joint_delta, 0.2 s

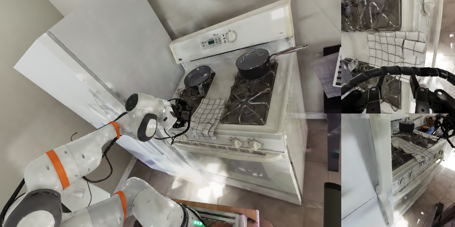R joints -23 -42 20 -164 21 151 81, 427 -52 163, 48 -9 -88, -86 18 -48, 47. Camera -97 -489 735, 58 57 -59, 26 -81 -53

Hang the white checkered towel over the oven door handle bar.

R540636504428542714471541
